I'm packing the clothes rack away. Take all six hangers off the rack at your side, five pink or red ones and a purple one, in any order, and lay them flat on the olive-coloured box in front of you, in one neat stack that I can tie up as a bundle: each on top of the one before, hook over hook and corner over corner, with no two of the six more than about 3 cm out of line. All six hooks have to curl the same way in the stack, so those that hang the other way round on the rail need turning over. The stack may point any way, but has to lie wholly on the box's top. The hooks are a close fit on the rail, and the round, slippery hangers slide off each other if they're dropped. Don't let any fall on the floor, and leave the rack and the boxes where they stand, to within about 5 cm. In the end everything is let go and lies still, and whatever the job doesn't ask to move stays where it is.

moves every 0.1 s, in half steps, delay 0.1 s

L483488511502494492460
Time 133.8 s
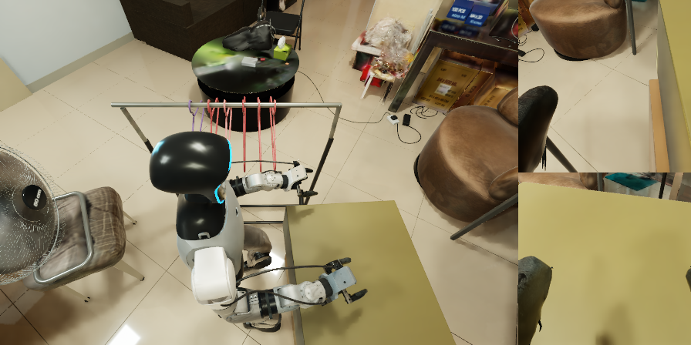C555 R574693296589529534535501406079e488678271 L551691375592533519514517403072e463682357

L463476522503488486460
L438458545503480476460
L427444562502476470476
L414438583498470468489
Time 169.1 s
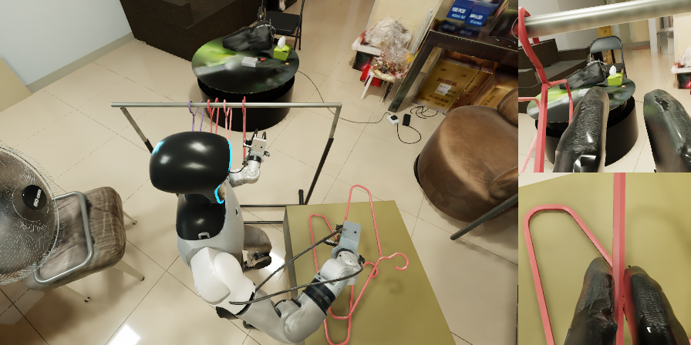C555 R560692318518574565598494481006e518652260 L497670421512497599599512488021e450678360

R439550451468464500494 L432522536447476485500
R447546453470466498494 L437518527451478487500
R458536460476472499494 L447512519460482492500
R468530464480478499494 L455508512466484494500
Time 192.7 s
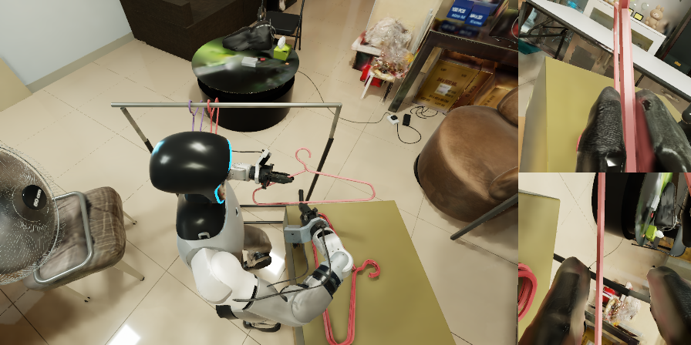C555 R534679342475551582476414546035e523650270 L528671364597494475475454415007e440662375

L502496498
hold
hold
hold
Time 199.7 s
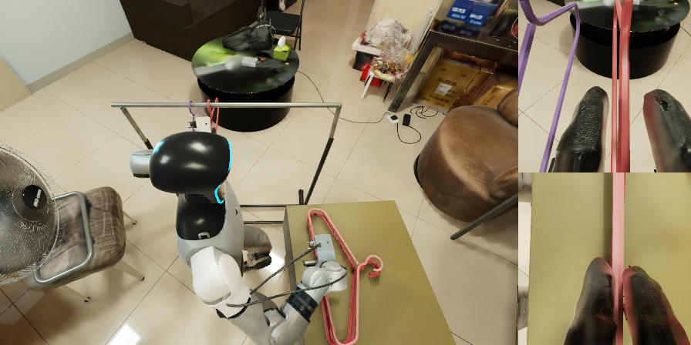C555 R547699308502587549599493509006e512660258 L453672424497533594600497504021e420639357

R504498498 L494494502
L494498502
L496498502
hold
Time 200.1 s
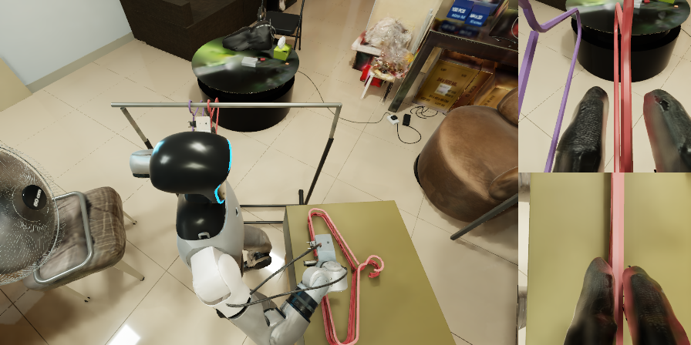C555 R548699308503587549599492508006e512660258 L452671425496532595600499504021e420639357

hold
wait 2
R500510500 L502514506
R500516502 L505526512498502502500
R500518502 L505532512
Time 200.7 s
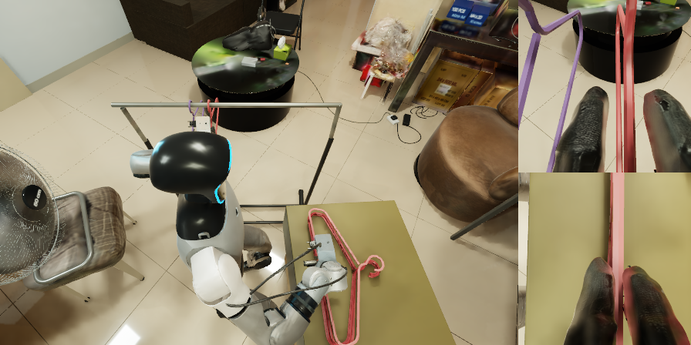C555 R548699308503587549599492508006e511660258 L452673426496532595600499505021e420640357

R498520502 L505530510
R498522502 L504526508
R496522502 L504522508
R496518502 L504518506
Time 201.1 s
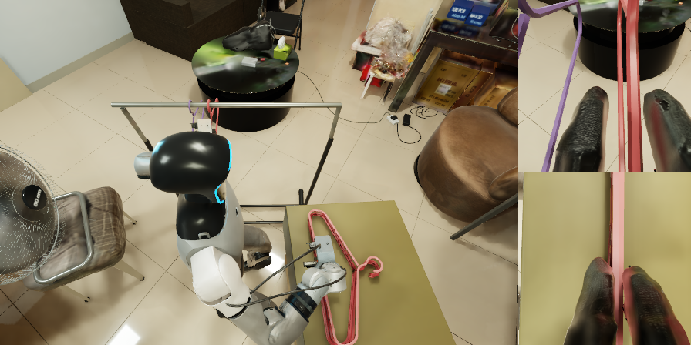C555 R548703308503587549599492508006e511661259 L452677427495533594600501505021e421644359

R496518502 L504514504
R496518502 L506512504
R496516502 L506504502500502498496
R496512502 L506498498
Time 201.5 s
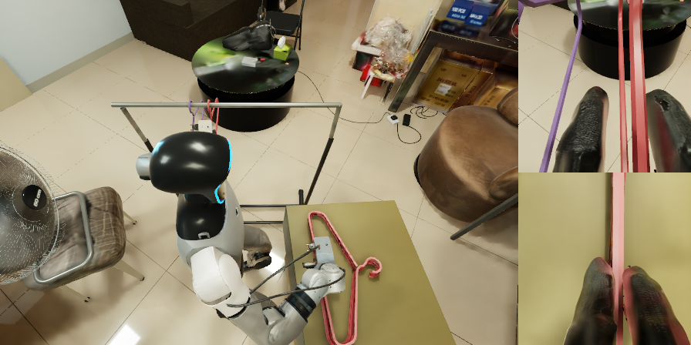C555 R548705308503587549599492508006e510662259 L452679428495533594600501505020e422645359

R496508502500498500514 L508496498500502498480
R496506502500498500510 L508498498500500498482
R496506502500498500507 L504500500500500498494
R496506500 L506500500500502498494
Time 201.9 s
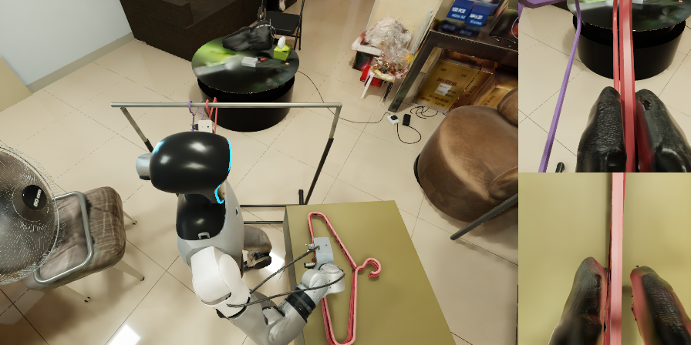C555 R548705308503587549599491509016e510662259 L452679428495533594600501505007e422645359

R496504500 L508500500500502498494
R498502500 L506500500
R498502502 L506500500
R500502500 L506500500
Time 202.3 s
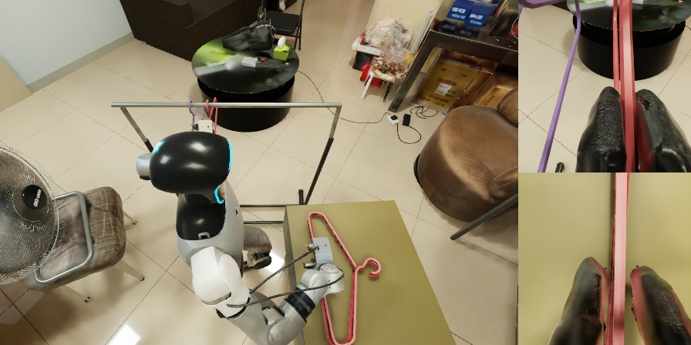C555 R547705308503587549599492509016e510662259 L452678428496533594600500504007e422645359

R500500500
hold
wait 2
R500490500 L500488500
R500480500 L500476500
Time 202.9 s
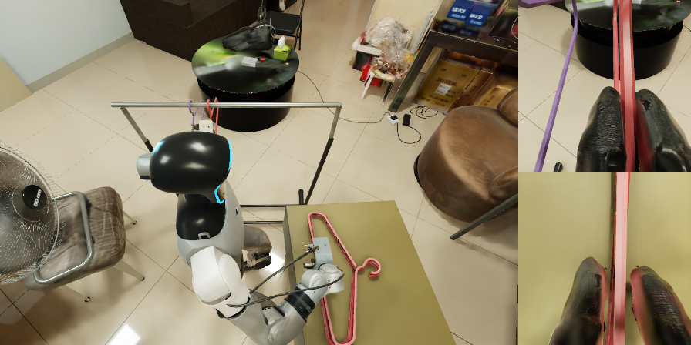C555 R547705309503587549599492509016e510662259 L453678428497533594600500504007e421644359

R502464500 L498468500500502500494
R502452500 L498470500
R502452500 L500474506
R502456500 L503474514
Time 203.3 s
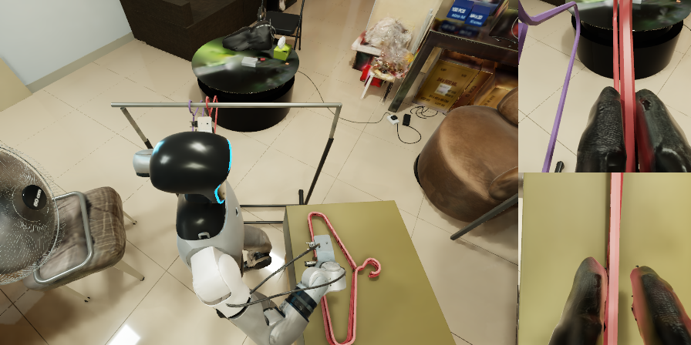C555 R548698308504587548599491509016e512660258 L453674428497534594600500503007e421640360

R502468502 L503470520
R502476500 L501472520
R500486500 L501476518
R502490500 L499478518
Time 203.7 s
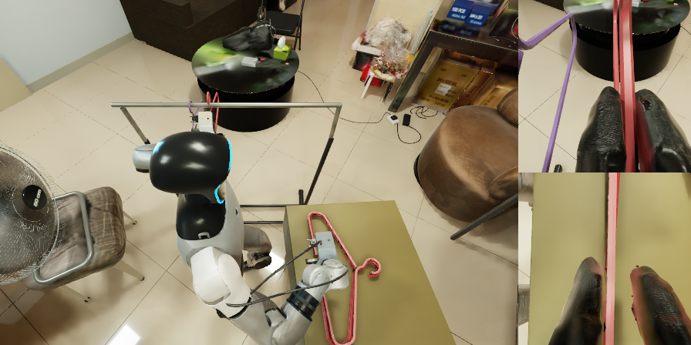C555 R548695308503587549599491509016e513659258 L454670431498533594600499503007e421638362

R502494500 L499478518
R504494500e506488494 L495478520
R504494500e506486494 L499482526
L504486532
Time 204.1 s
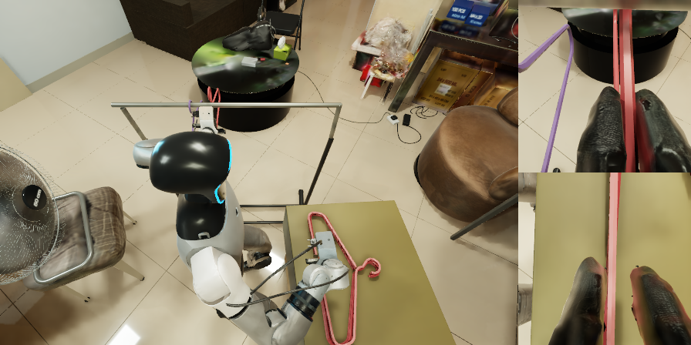C555 R548694308503587548599491509016e513658258 L455667433498534594600500502007e422637365

L516502539
L524516545
L534546538
L538572528
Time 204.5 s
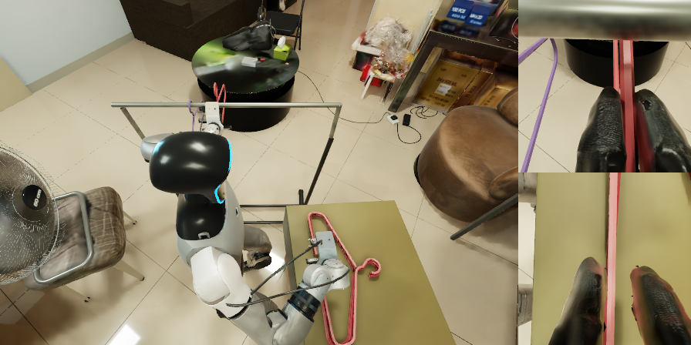C555 R548694308503587549599492509016e513657257 L463672440499534594600497501007e427643371

L536590496502498506494
L530602466502498508494
L524580429502498506494
L523554405
